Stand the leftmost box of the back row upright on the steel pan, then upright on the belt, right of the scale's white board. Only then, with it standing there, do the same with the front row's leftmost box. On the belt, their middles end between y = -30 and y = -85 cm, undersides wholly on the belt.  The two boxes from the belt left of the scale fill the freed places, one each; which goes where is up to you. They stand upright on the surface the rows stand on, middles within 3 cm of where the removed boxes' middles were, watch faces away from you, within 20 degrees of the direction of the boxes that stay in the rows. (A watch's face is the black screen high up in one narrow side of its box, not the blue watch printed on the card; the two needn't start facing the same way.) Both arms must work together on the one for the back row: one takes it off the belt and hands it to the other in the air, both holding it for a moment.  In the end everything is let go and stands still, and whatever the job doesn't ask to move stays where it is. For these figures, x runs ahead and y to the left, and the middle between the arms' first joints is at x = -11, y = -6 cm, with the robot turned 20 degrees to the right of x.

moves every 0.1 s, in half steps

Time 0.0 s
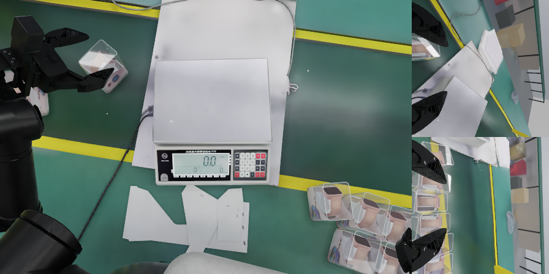C578 R621697245522560577596501472092e550685149 L453694342565558549560500420092e420685235

Re501500497
R504500498498498496500e507496492
R507502496497496495500e517492480
R510502497494494492500e526488471
R515504494493492490500e534482465
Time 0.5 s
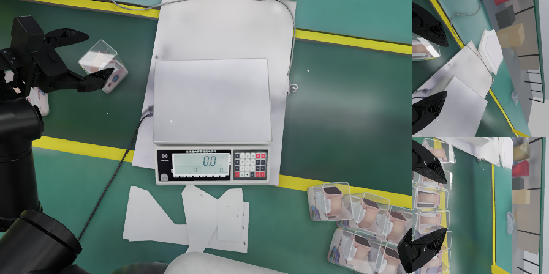C578 R622697245522561576597497475092e552684146 L453694342565558549560500420092e420685235

R513504498492488488500e539476458
R515504494491488487500e545470452
R511500499491486487500e550462449
R509502500491486487500e557454448
R506500504493484486500e563446447
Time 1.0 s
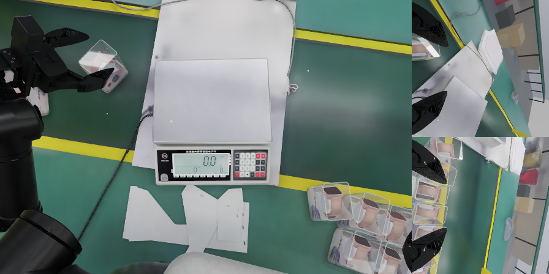C578 R625697246519563575598483489092e567674134 L453694342565558549560500420092e420685235

R501500506492484488500e567438452
R497498508490484489500e574432460
R489494514493482490500e575426466
R482496518495484494500e576418472
R479500520494486496500e578414485
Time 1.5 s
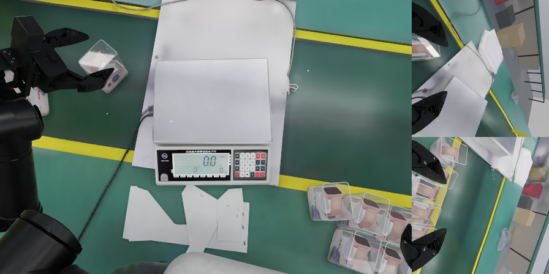C578 R621695251513565574597476504092e586655125 L453694342565558549560500420092e420685235

R472498524493486499500e577412497
R465500525495486503500e576410508
R462500526495488503500e573410519
R458508524492492506500e571414533
R451508527491494509500e567420547
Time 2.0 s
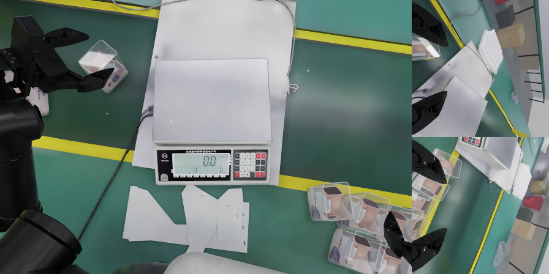C578 R610695259503569572597481514092e605633130 L453694342565558549560500420092e420685235

R450512526488498508500e562424556
R449514524488498508500e555430564
R448516522489500510500e548438567
R448522518487504509500e542446573
R446526514484504508500e536454578
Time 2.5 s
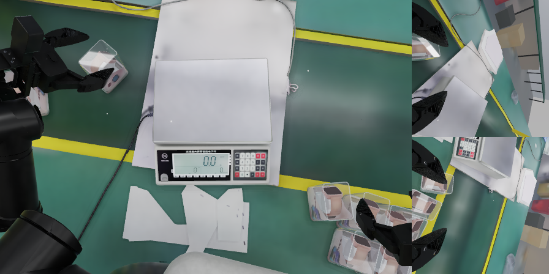C578 R597699265498576565599491514092e618617147 L453694342565558549560500420092e420685235

R447528511484504508500e529462579
R455526509484506508500e523468576
R458526506485506506500e516474570
R461526502487504505500e513482565
R463524499487504505500e508486559
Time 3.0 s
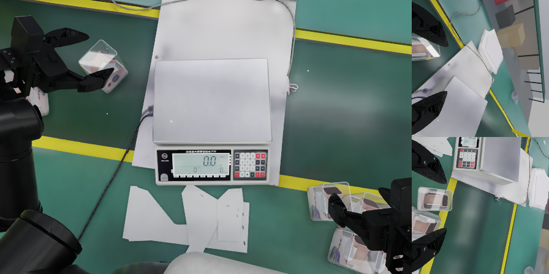C578 R585705266496584554600499509092e623610164 L453694342565558549560500420092e420685235

R471522497487506502500e506492551
R474518498489504501500e504496543
R481512498492502502500e502496530
R491506500e500498518
Re501500506
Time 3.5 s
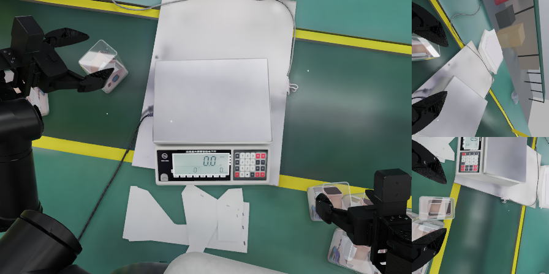C578 R580708266496587548600501507092e624609173 L453694342565558549560500420092e420685235

hold
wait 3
R504528503500500500489
R507548505500500500489
R506554499496500500491
R503532501
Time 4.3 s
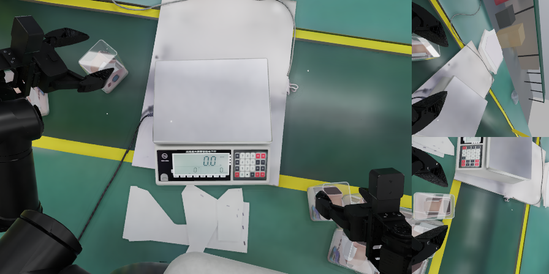C578 R582716267497588548600500506082e624611176 L453694342565558549560500420092e420685235

R501524502
R501526502
R499526498
R497520499
R497516499
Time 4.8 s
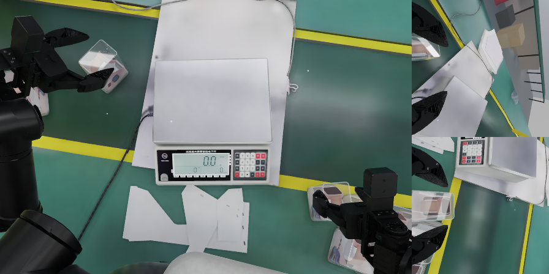C578 R582721267497588548600500506082e624613179 L453694342565558549560500420092e420685235

R497514499
R497512499
R497510499
R497512499
R497512499
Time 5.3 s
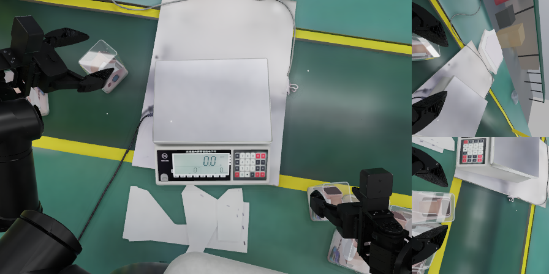C578 R581724267496588548600501507082e624614181 L453694342565558549560500420092e420685235

R497508499
hold
hold
hold
hold
R504500500502500499460
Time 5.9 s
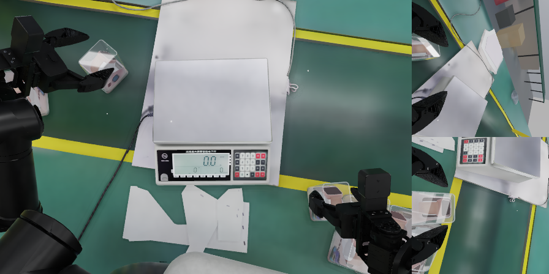C578 R581725268497588548600500507078e624614181 L453694342565558549560500420092e420685235

R506500499502500499460
R505500497500500500460
R502500499498500501460
R491482500498500501460
R479466504500498500460
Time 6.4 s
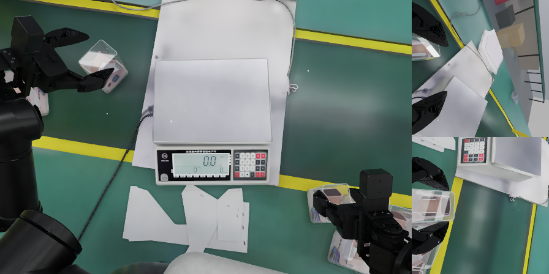C578 R581723267497588547600500506066e624613182 L453694342565558549560500420092e420685235

R452436520503496501490
R434418529503494501490
R424412550504490500490
R434416563502490499490
R435418571502490499490
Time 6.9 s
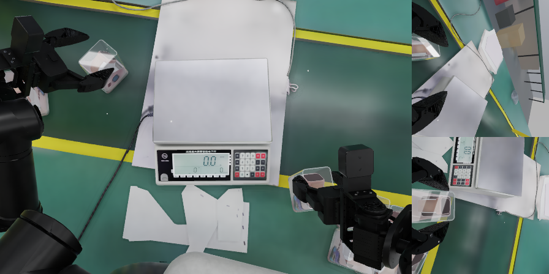C578 R564705276493588546599501511066e621605193 L453694342565558549560500420092e420685235

R442416579504492498490
R448434569504494498490
R455448561504494500490
R458458551503494501490
R474470533
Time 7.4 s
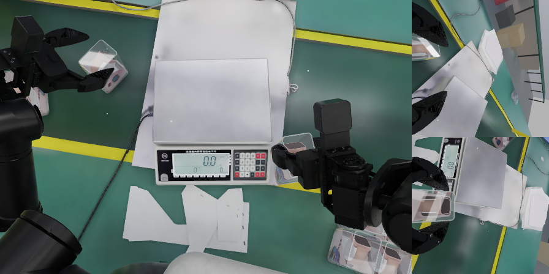C578 R552692291491588547599501516066e614597209 L453694342565558549560500420092e420685235

R470484538
R459494548500496500490
R449492558502494499490
R468494539
R466498538
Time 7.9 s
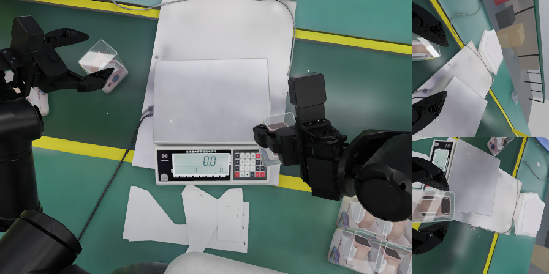C578 R544691301491588547598500519066e606595220 L453694342565558549560500420092e420685235

R458500549500496500490
R446496557501494502490
R466496540
R466498538500498500490
R460502545500496500490
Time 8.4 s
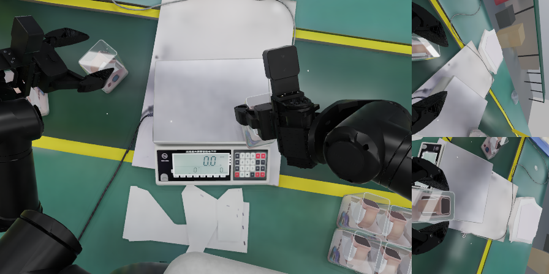C578 R534692313489588547598500522066e597596231 L453694342565558549560500420092e420685235

R454498546
R467500537500498500490
R473508527500496500490e480526522
R481514521e490534516
R485516514
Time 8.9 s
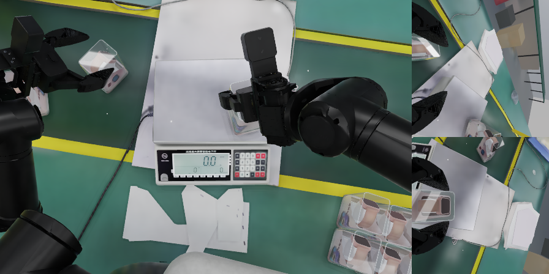C578 R527694320489588547597500524066e590600237 L453694342565558549560500420092e420685235

R485512510
R488508511501498502490
R493506508
R497506504e505524502
R498508501e507528501
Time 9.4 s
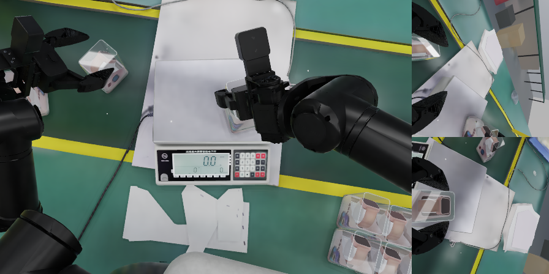C578 R525697322488588547597500525066e589604239 L453694342565558549560500420092e420685235

R496508500
R499504503
R501504502
R500506500
R502506499e504518500
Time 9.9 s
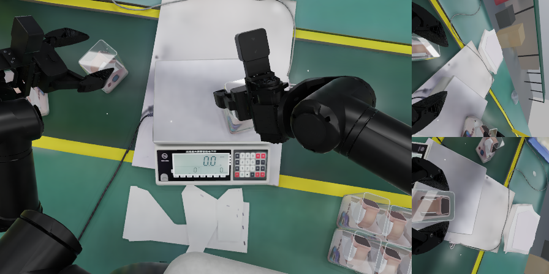C578 R525698322487587547597501525066e589607239 L453694342565558549560500420092e420685235

R502506499e504518500
R503506496
R503506496
R503506496
R503506496
R503506496
R503506496
R503506496497498499517
